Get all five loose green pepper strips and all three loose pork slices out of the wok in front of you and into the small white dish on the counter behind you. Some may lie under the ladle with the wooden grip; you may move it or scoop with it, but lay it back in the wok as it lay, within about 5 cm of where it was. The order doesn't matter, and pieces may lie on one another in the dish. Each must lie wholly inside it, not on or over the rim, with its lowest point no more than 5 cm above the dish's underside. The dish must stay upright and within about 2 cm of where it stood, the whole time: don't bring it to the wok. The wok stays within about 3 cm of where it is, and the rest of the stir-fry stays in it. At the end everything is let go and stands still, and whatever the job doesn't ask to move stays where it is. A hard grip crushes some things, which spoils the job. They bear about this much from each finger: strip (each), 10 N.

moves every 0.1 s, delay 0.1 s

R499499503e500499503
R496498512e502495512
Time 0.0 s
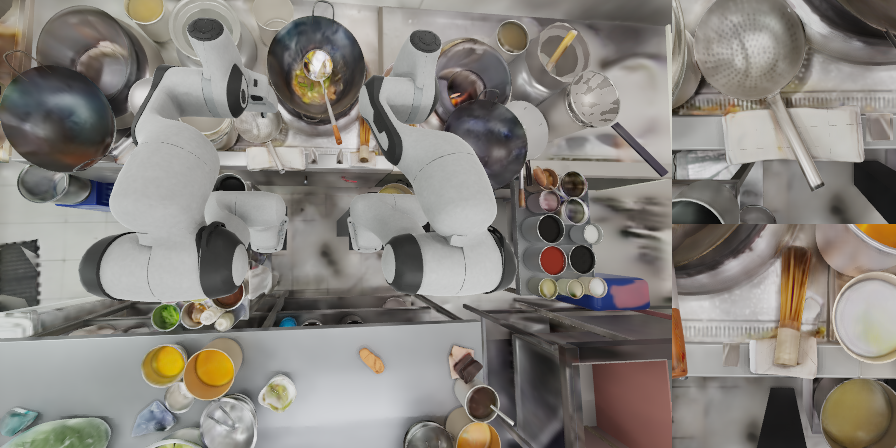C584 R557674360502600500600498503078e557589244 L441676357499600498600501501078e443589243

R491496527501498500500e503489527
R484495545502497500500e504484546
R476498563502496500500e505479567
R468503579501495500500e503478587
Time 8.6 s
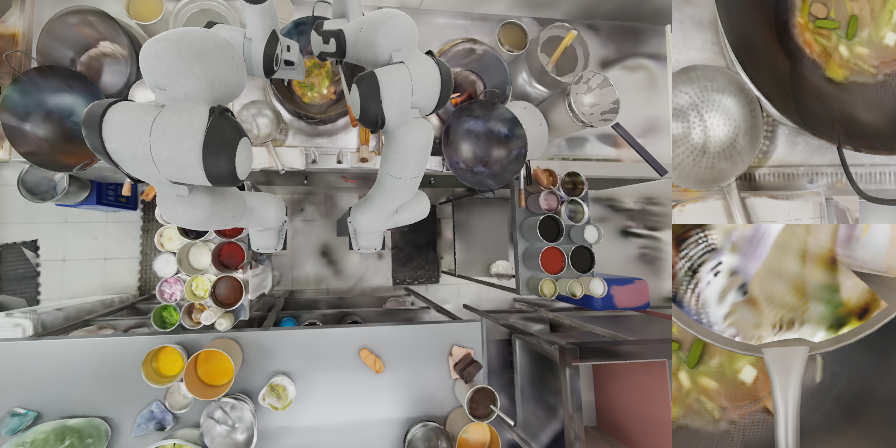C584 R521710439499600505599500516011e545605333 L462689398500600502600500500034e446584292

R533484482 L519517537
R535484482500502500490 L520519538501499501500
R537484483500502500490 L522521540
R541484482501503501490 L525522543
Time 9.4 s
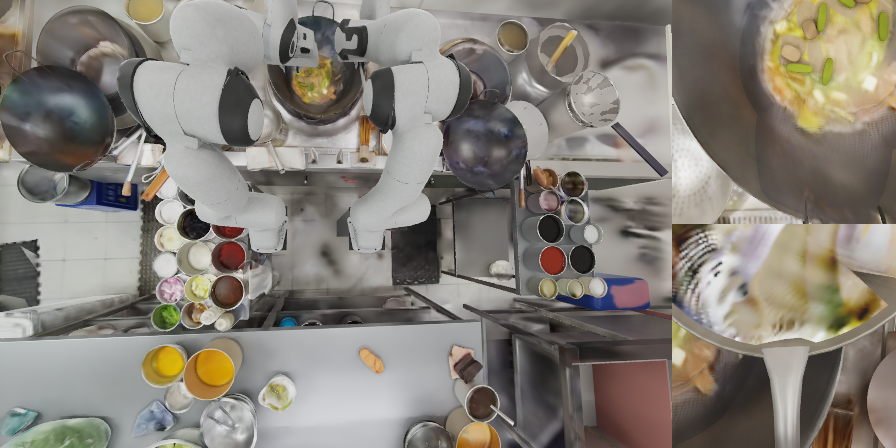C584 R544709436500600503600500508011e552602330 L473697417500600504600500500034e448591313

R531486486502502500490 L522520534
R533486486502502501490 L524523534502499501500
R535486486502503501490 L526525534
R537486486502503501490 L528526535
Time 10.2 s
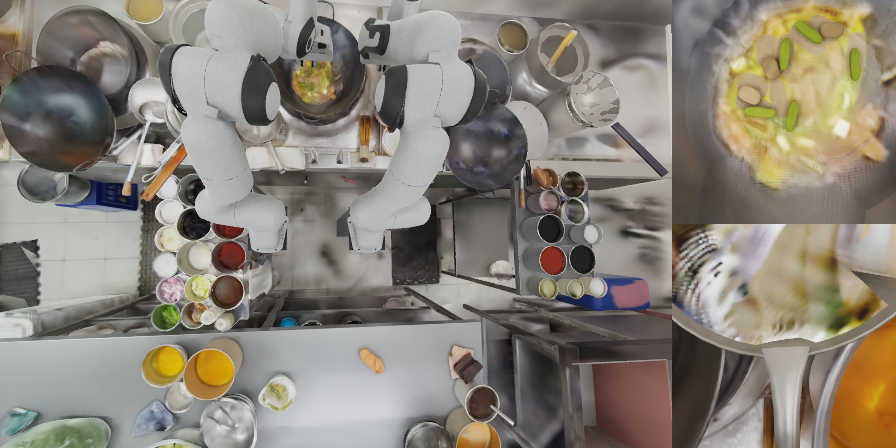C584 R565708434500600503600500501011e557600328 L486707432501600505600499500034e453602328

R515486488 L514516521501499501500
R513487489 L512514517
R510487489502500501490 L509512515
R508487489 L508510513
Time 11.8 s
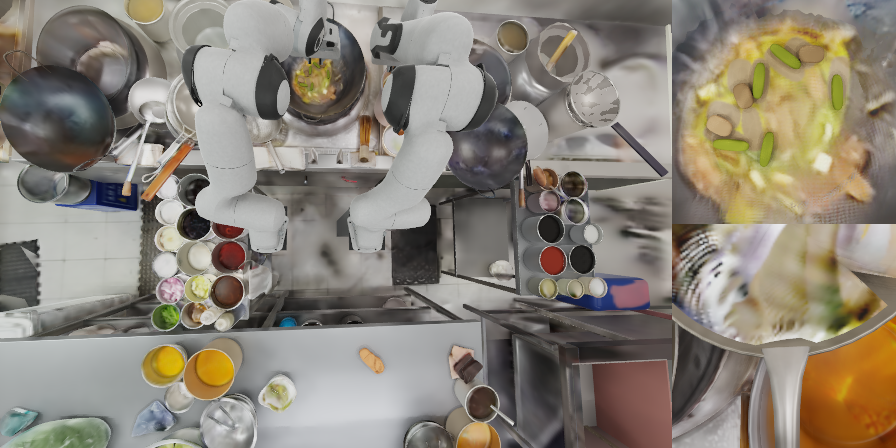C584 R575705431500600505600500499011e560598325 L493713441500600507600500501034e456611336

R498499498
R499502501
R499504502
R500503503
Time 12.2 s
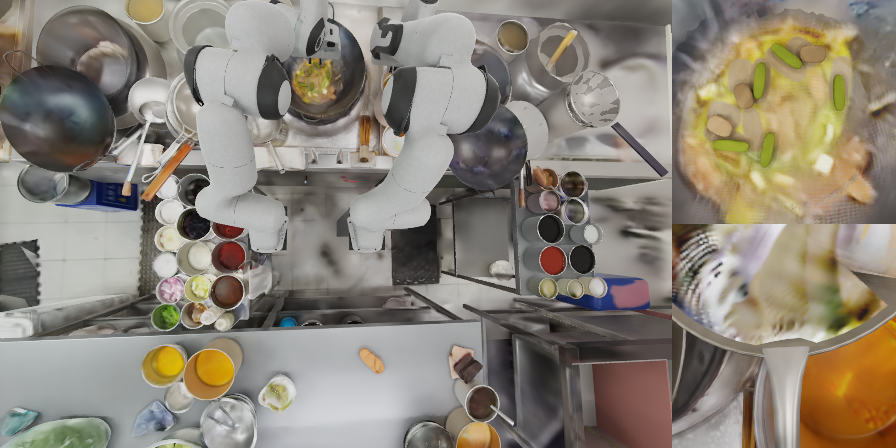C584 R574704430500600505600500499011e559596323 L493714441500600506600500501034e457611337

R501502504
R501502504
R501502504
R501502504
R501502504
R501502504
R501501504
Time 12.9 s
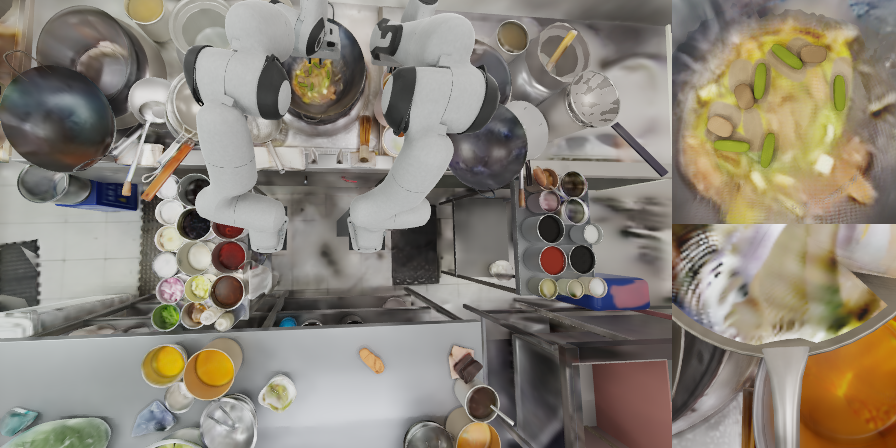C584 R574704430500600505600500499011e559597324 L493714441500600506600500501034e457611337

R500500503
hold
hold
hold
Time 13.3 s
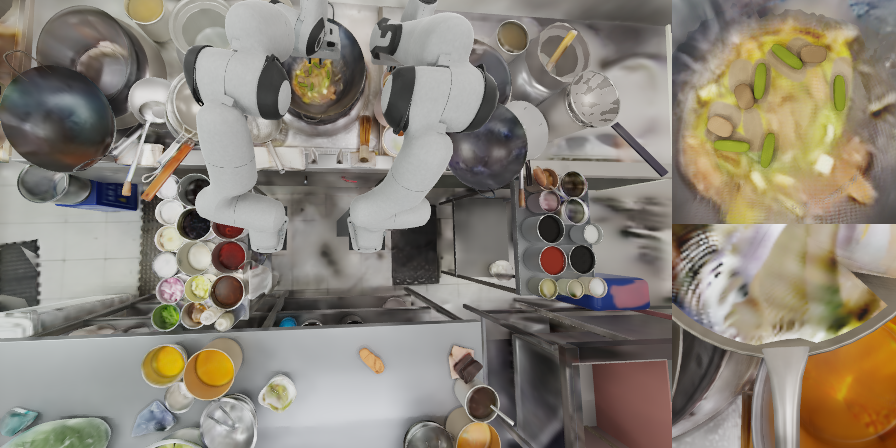C584 R574705431500600505600500499011e559597324 L493714441500600506600500501034e457612337

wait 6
L506511507501500499500
L512522515502499498500
L513525517503499498500
L518533525504498498500
L520539531504498497500
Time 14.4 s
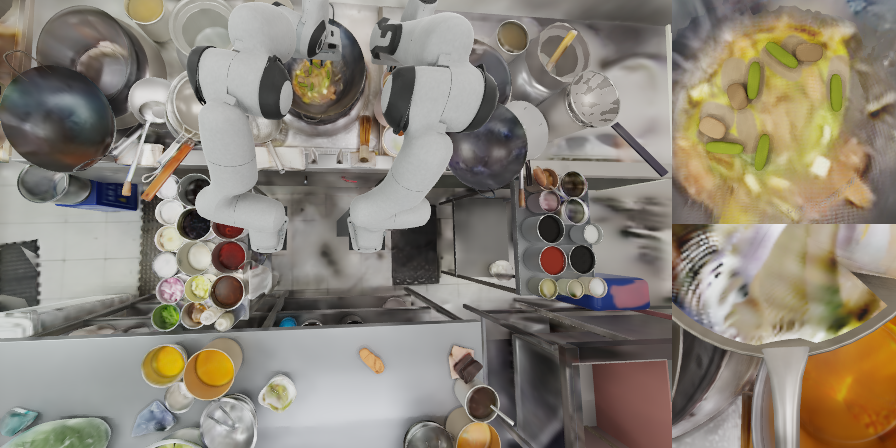C584 R574705431500600505600500499011e559597324 L495718442500600507600500501034e458615339

L518534530504498498500
L519536533505498497500
L520538535505498497500
L517532532505498497500
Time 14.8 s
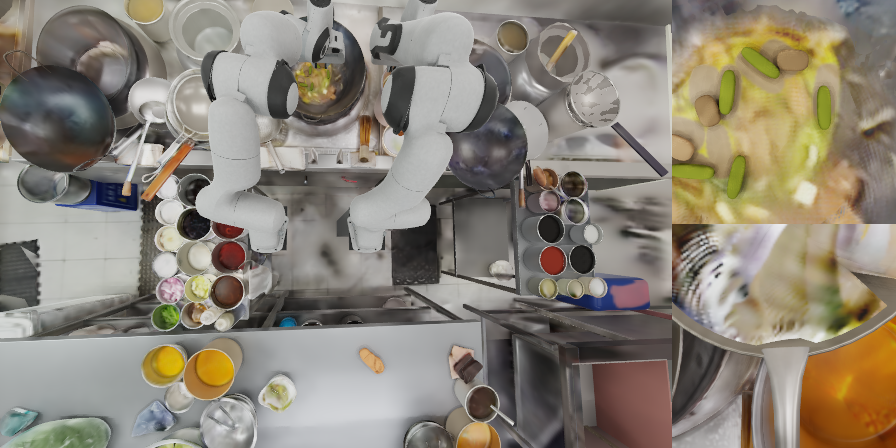C584 R574705431500600505600500499011e559597324 L500727447502600508600498502034e460623344

L518535533505498497500
L519538535505497497500
L517533531505497498500
L515537530505498498500
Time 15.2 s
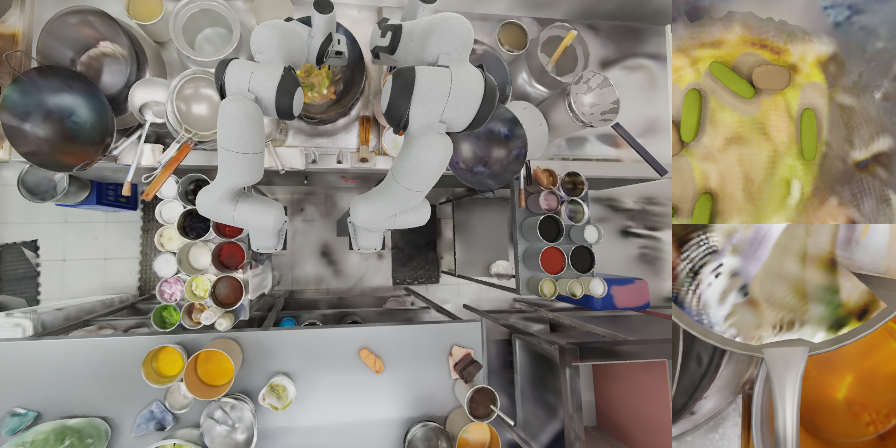C584 R574705431500600505600500499011e559597324 L504735453504599510600496503034e463633348

L513538527504498498500
L511537525504498498500
L508529521504498498500
L506526518503498499500
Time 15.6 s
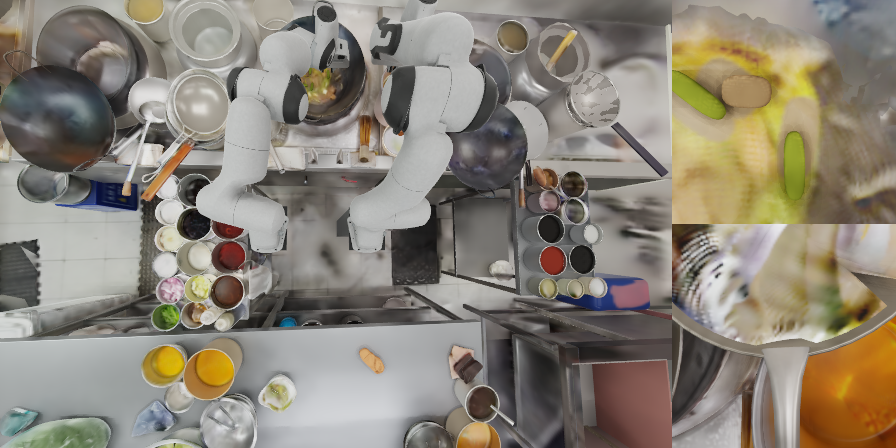C584 R574705431500600505600500499011e559597324 L507743456504599511600495503034e465642351

L505523516503499499500
L504521515503499499500
L503519513503499499500
L502518512503499499500
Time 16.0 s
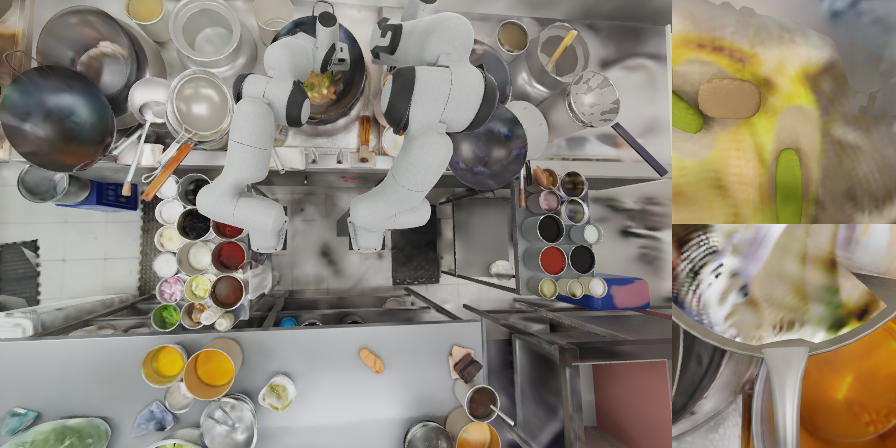C584 R574704431500600505600500499011e559597324 L508749458505599511600495503034e466649352

L502516511
L502516511
L502515511
L502514510
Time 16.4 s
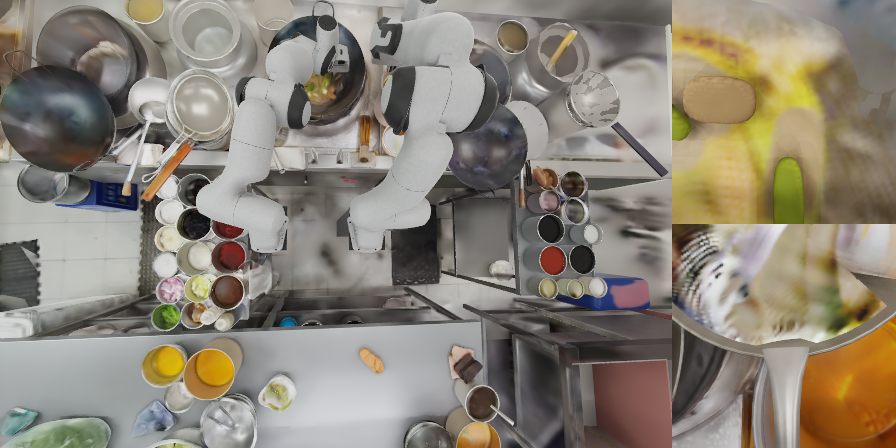C584 R574704431500600505600500499011e559597324 L508752459505599512600495504034e466652353

L501512509
L501509509
L501507509
L501505508
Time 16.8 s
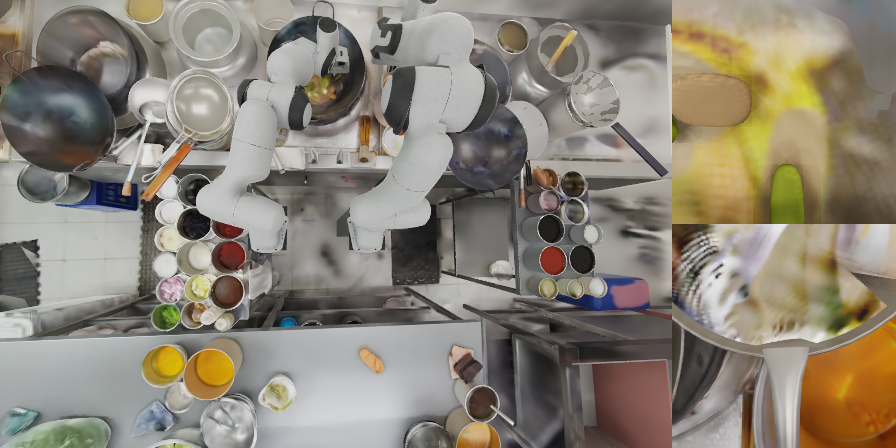C584 R574704431500600505600500499011e559597324 L509754460505599512600495504034e466654353

L501505508
L500505507
L500505506
L500505505
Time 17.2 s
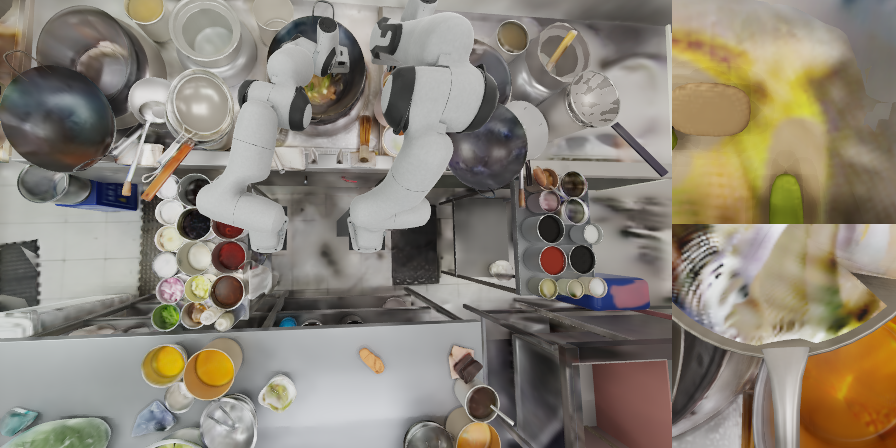C584 R574704431500600505600500499011e559597324 L508755461505599513600495504034e467655353

L501503503
L501501502
hold
hold
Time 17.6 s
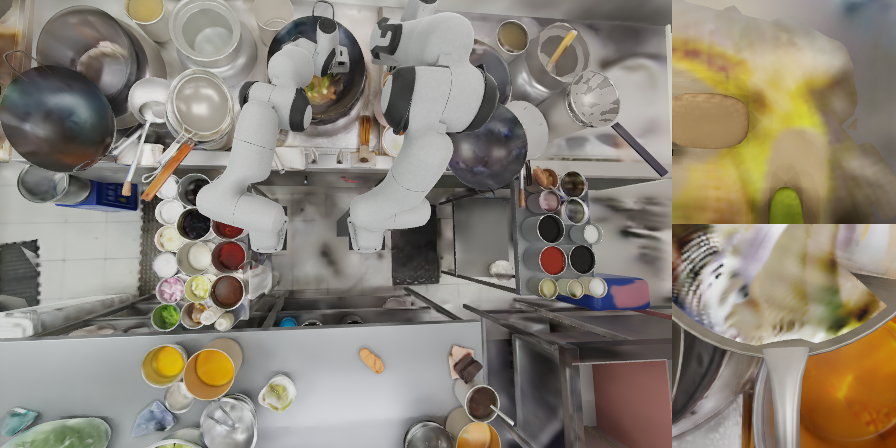C584 R574704431500600505600500499011e559597324 L509755462505599514600494504034e467656353

hold
L500504500
L500506500
L500506500
L500506500
L500506500
L500506500
L500506500
L500506500
L500506500
L500506500
L500506500
L500506500
L500506500
L500506500
L500506500
L500502500
L500499500
L496500499498499502500
L492501499497499505500
L492502499496499505500
L492503499497499504500
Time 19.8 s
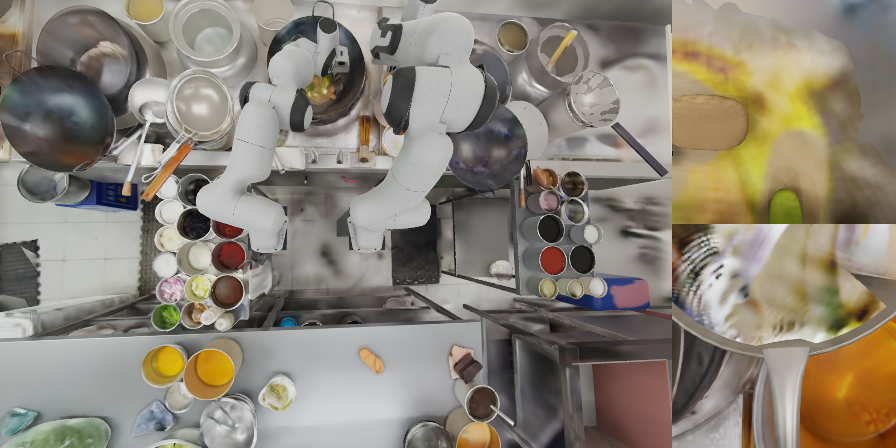C584 R574704431500600505600500499011e559597324 L509755462504599514600495504034e467657353

L492503499497499503500
L492503499498499502500
L492503499498499502475
L492503499498499502475
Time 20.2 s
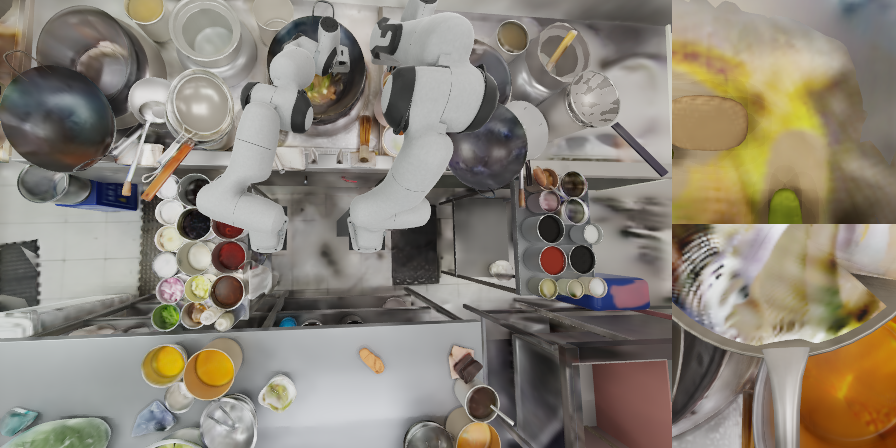C584 R574704431500600505600500499011e559597324 L508755462502599513600497504021e467658353

L493502499498499502488
L499500497
L500500496
L500500496
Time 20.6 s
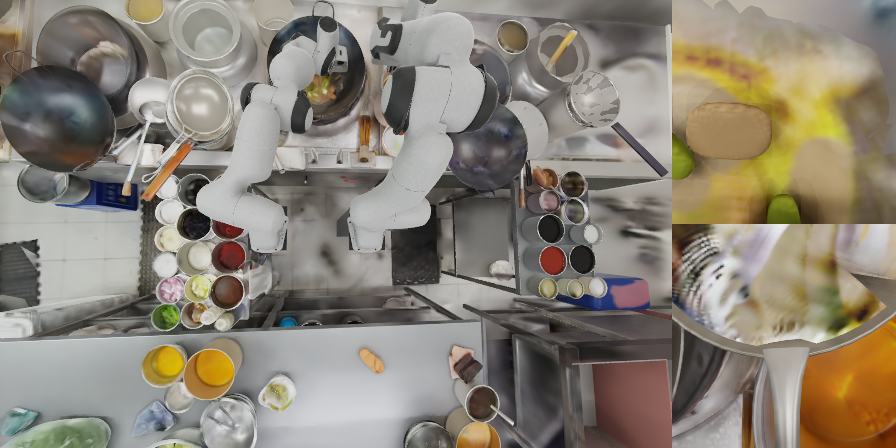C584 R574704431500600505600500499011e559597324 L506755462501599513600498504007e467657353

L500499496
L500483494
L499466493
L499450492
L499436490
L498429486496500501500
L497428483496500501500
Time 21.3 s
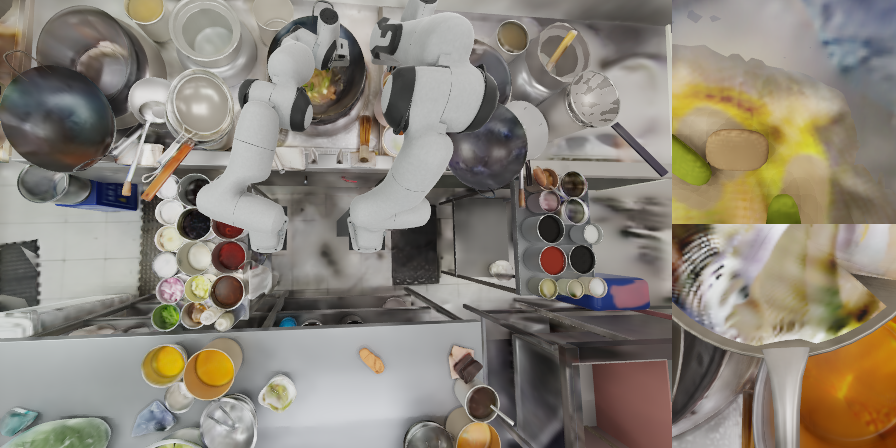C584 R574704431500600505600500499011e559597324 L507744465501599515600498504007e467652352

L496447481495500501500
L496467480495500500500
L496484480495500500500
L497493481495500500500
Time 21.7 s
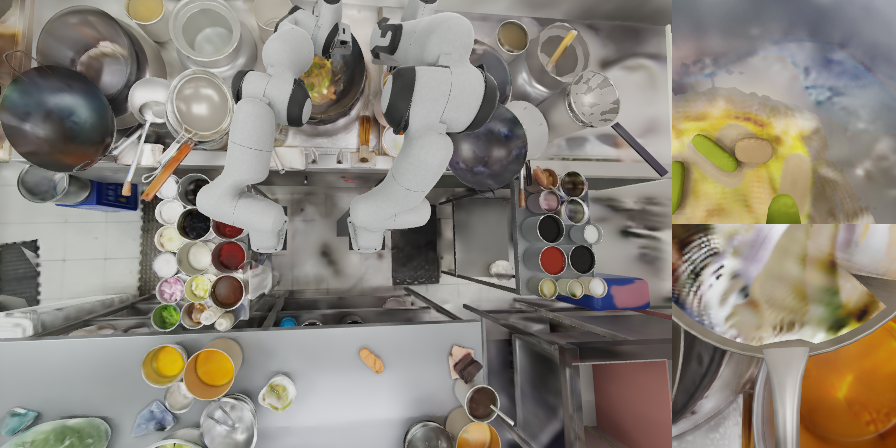C584 R574704431500600505600500499011e559597324 L507732464500599515600499504007e467643351

L497494483496499500500
L497492485496499499500
L498491487497500499500
L498493488497500499500
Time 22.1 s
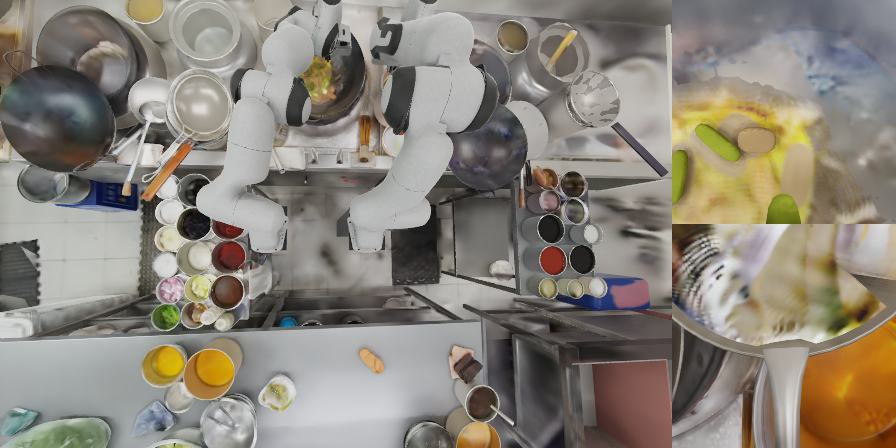C584 R574704431500600505600500499011e559597324 L507731463500599513600499505007e466641350

L498498489
L498503491
L499506495
L500506499
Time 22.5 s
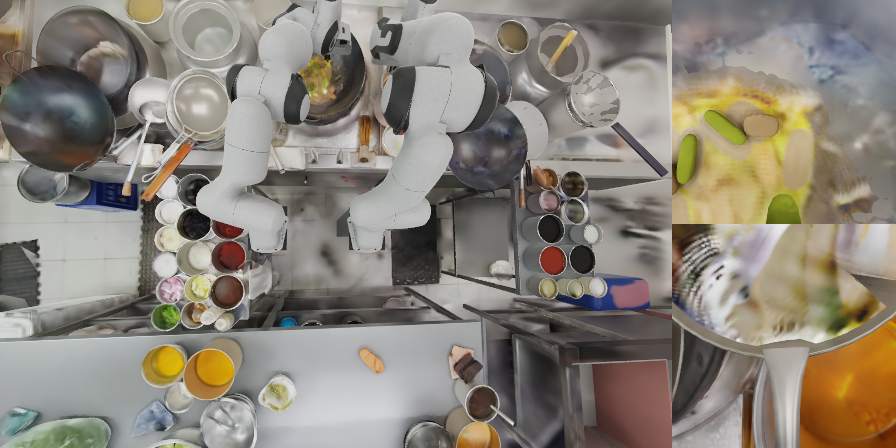C584 R574704431500600505600500499011e559597324 L506729460501599511600499505007e466637349

L501504502
L501501503
L501500504
L501500504
L501500504
L501500504
L501500504
L501501504
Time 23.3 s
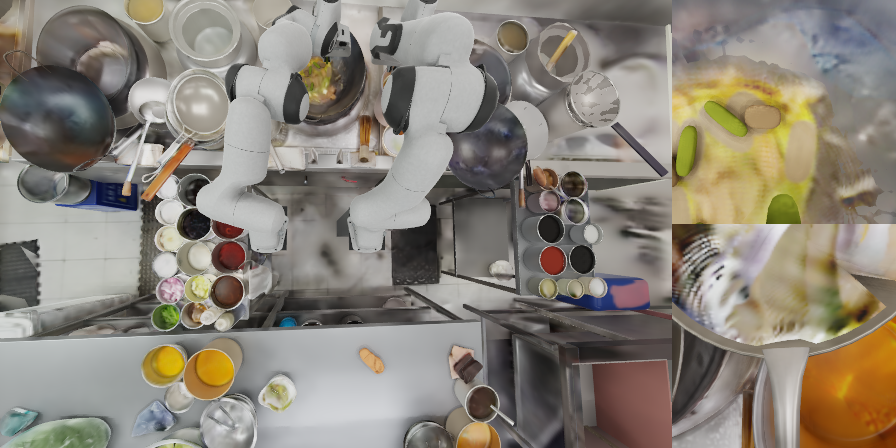C584 R574704431500600505600500499011e559597324 L506730459501599510600499505007e465637349

L501502503
L501502503
L501503502
L501503502
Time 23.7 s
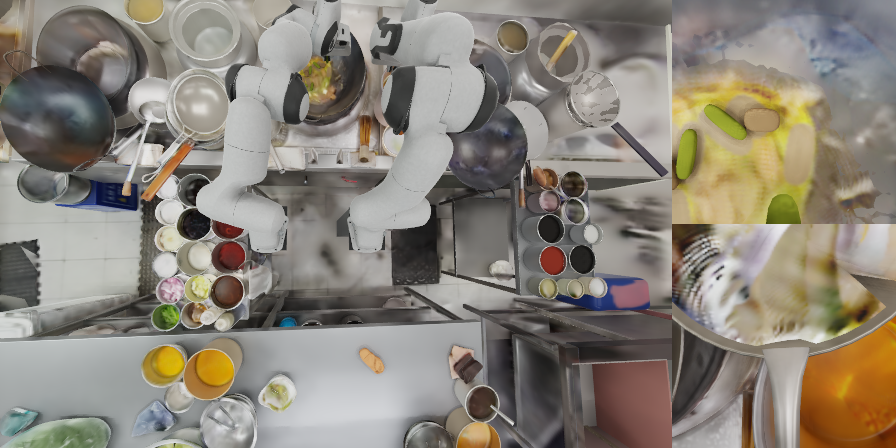C584 R574704431500600505600500499011e559597324 L506730460501599511600499505007e465637349

L501503501
L501502501
hold
hold
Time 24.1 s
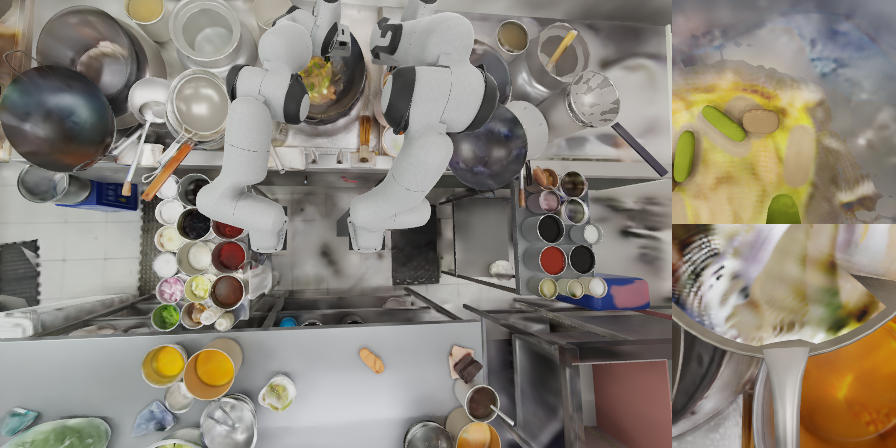C584 R574704431500600505600500499011e559597324 L506731460501599511600498505007e465638350

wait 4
L490496502500499502500e498496499
L464486508501498505500e492488498
L421470515502495510500e483475495
L368448518503490516500e471458490
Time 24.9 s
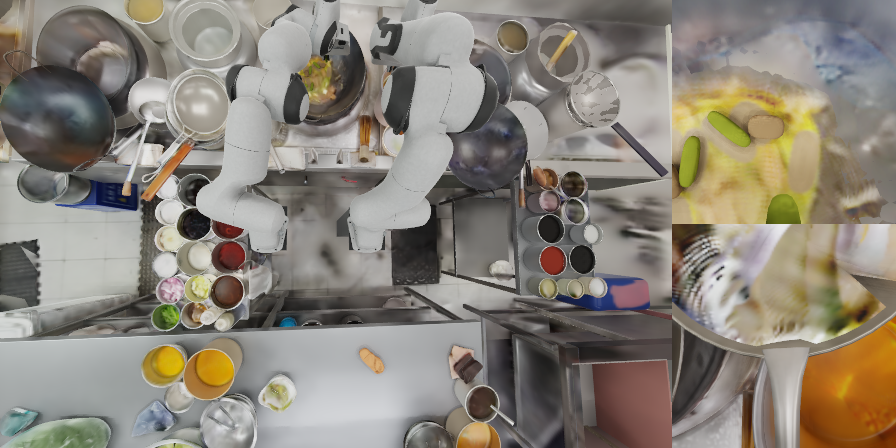C584 R574704431500600505600500499011e559597324 L500729463499599512600500506007e463637350

L386451511502491514500e474459489
L351432498500487517500e467444481
L396449486498491513500e478453481
L351430471497485517500e471441471
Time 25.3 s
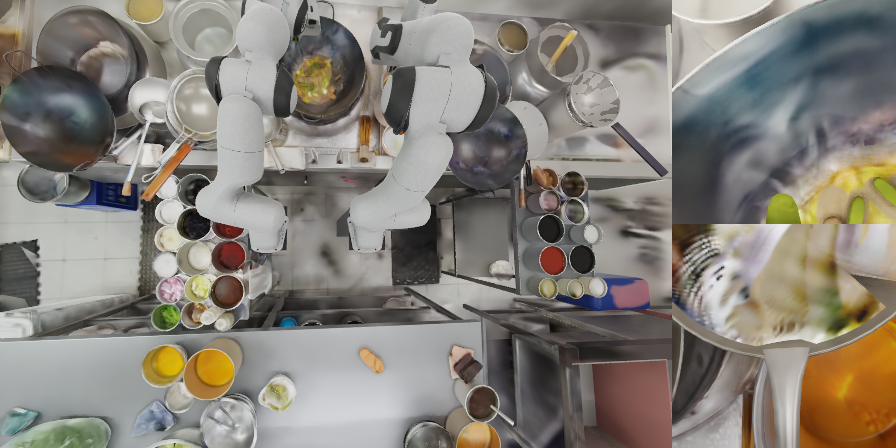C584 R574704431500600505600500499011e559597324 L461714470484597516598513518007e455629348

L391447469496488513500e479452475
L337424448496481516500e468439462
L380442452496485512500e476451468
L330419419495477513500e466439452
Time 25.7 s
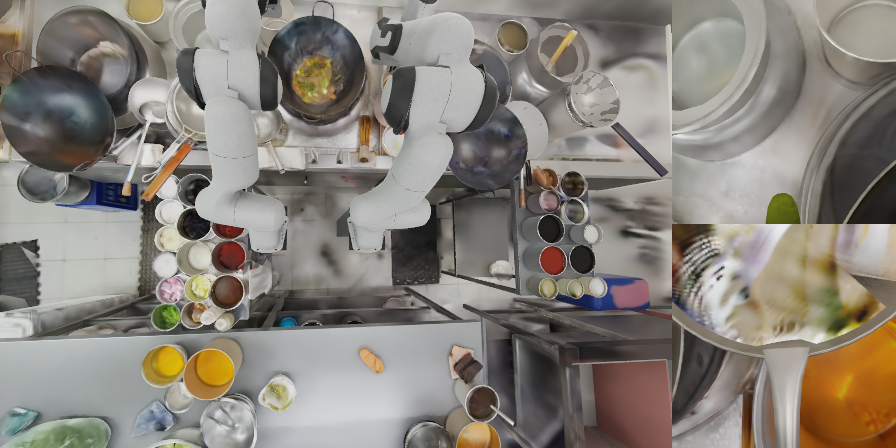C584 R574704431500600505600500499011e559597324 L426699466471595513592524530007e448619344

L379440429495483509500e476451459
L422459442496488505500e486462467
L387444406495481505500e478453451
L418460421495484504500e486464460
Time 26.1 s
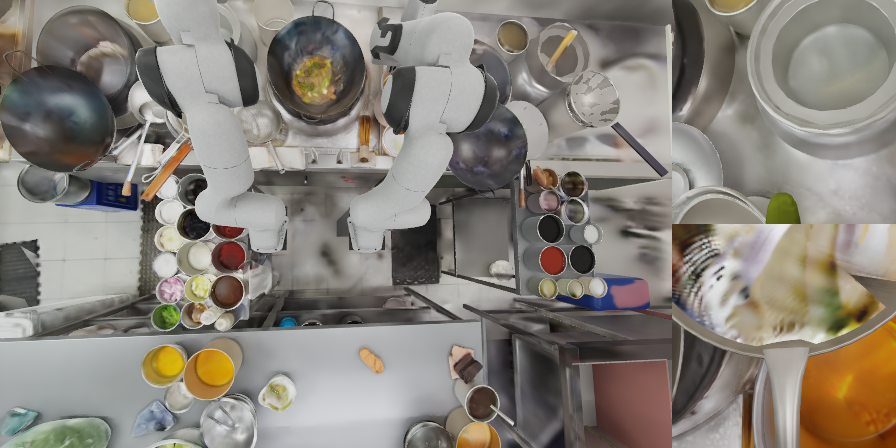C584 R574704431500600505600500499011e559597324 L384679450461592506583532546007e438607334

L361439364495473503500e474451437
L398453387496479501500e480460445
L436468413497486499500e487469456
L421465371497480496500e483463437
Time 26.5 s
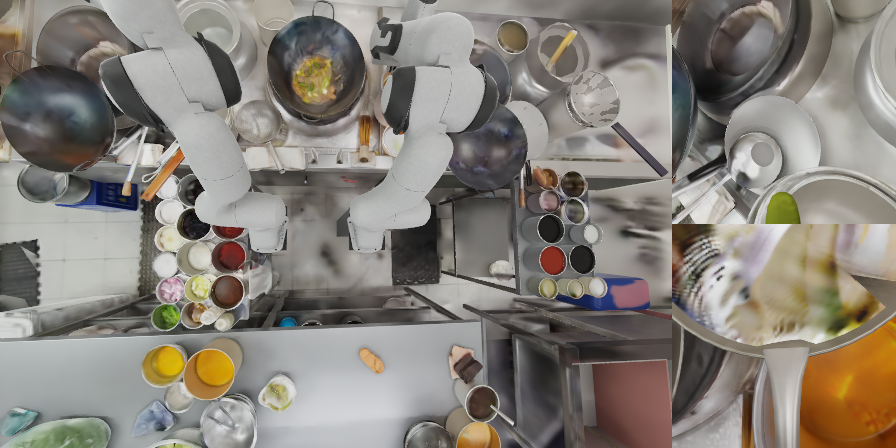C584 R574704431500600505600500499011e559597324 L347664421458591495570536562007e432599323

L448478398497484497500e490472450
L416474334497474494500e483466426
L443482368499480494500e487473437
L469491404499487494500e493479450
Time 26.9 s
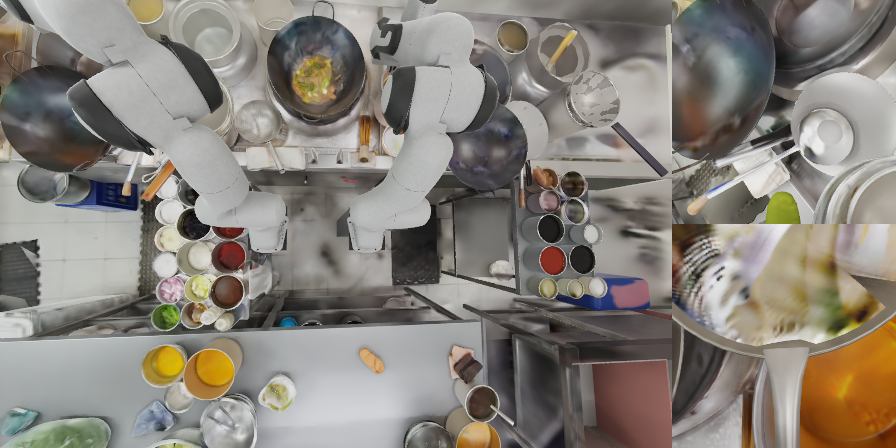C584 R574704431500600505600500499011e559597324 L323655386461591485556536574007e428592311

L470497369501482489500e492478432
L470509327501475485500e492480415
L475511347501478487500e493484426
L491509391503486490500e498487440
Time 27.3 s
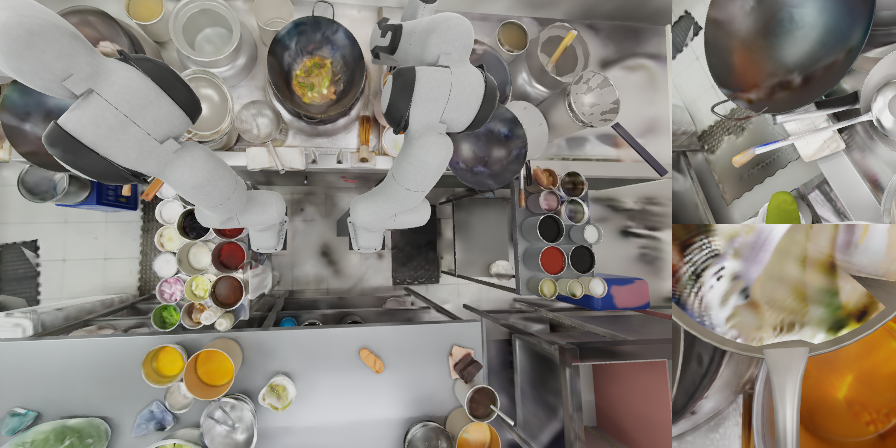C584 R574704431500600505600500499011e559597324 L309655347474594478543531585007e425587296

L507515388505486488500e503490430
L518528379505484485500e504494425
L517530396503486486500e503496437
L524539389506485484500e503499429
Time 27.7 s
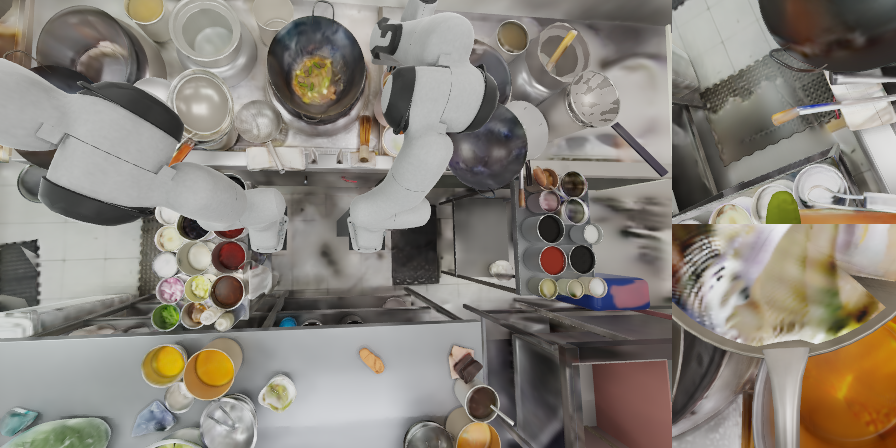C584 R574704431500600505600500499011e559597324 L307658315486597479532524591007e424585281

L531539410508488484500e505502432
L531534436507492487500e505503444
L526524463505496491500e504503459
L520515484502499494500
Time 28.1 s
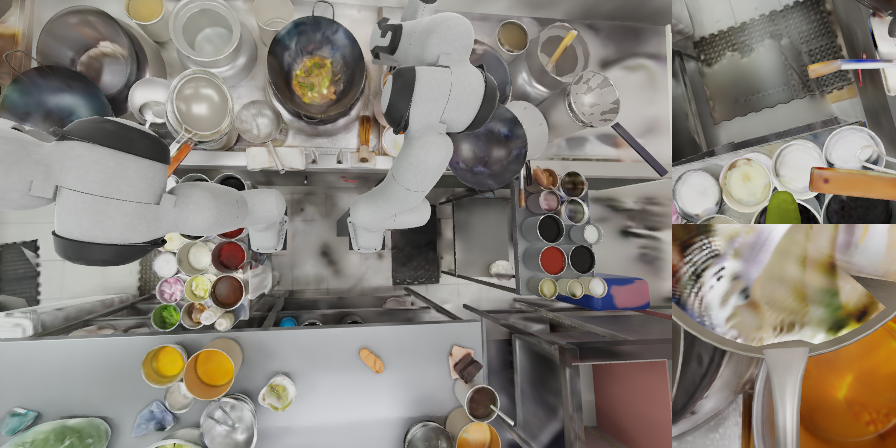C584 R574704431500600505600500499011e559597324 L311666293498599485524515596007e424585269

L515510495500500496500
L512508497499500497500
L512508497498500497500
L511508496498500497500
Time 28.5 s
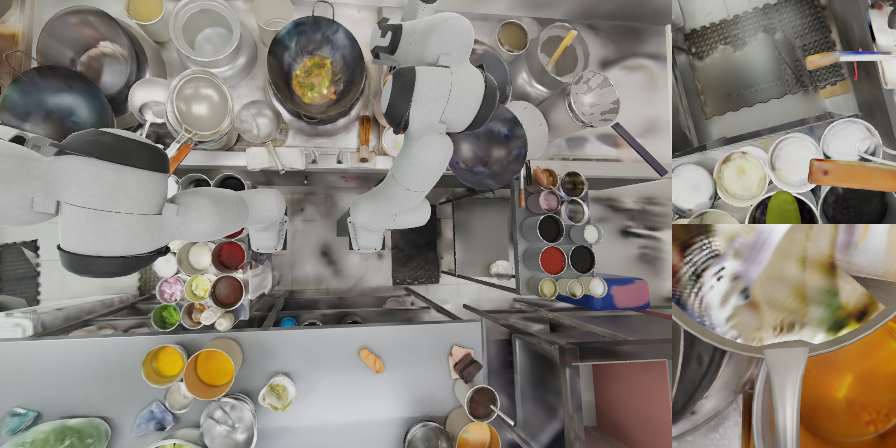C584 R574704431500600505600500499011e559597324 L313667291500599487524513596007e425585266

L510507497
L507504498
L505501499
L502499500
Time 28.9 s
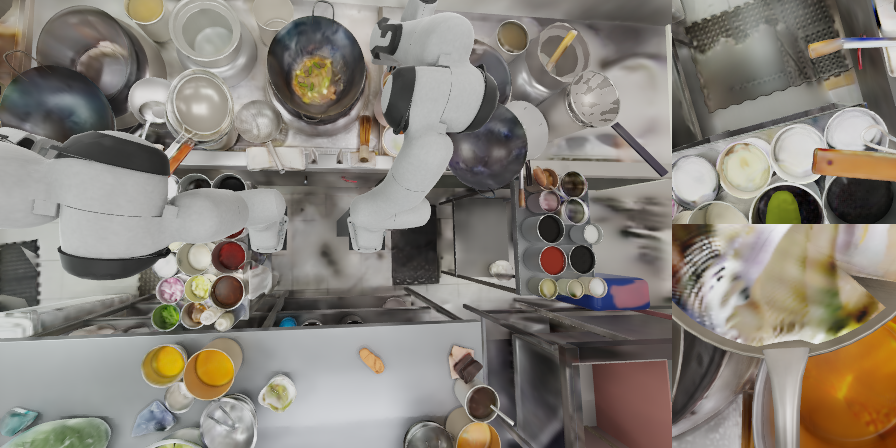C584 R574704431500600505600500499011e559597324 L315669291503599485525514596007e425585264

hold
hold
hold
L496498493500499501500e500500500
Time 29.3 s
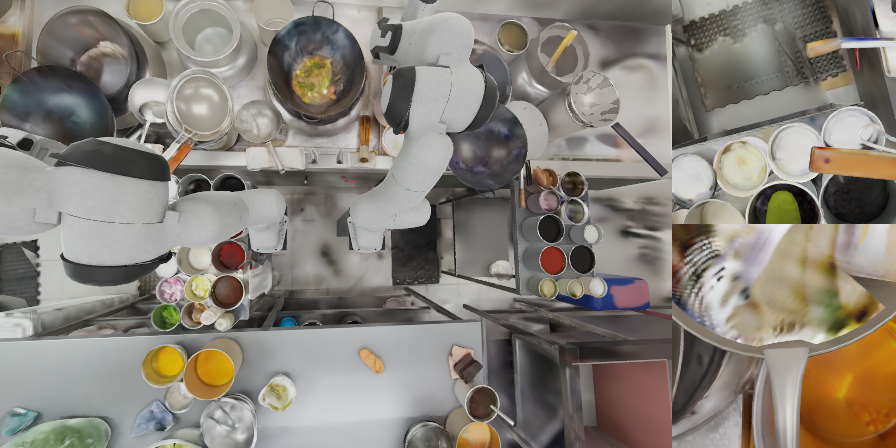C584 R574704431500600505600500499011e559597324 L316669291503599487524512596007e425585263

L488492472502495502500e500501492
L476483438505489505500e502503480
L467472395508482508500e505507465
L465465350511476512500e511511449
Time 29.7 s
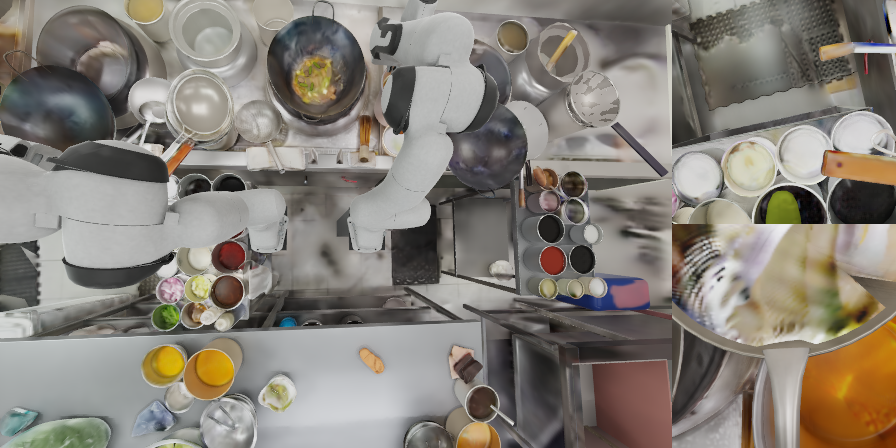C584 R574704431500600505600500499011e559597324 L312666279501599487515512598007e426586258

L475472379510482510500e510510456
L487475353512480512500e516514447
L504483324511475513500e521520442
L505487361507481511500e516515458
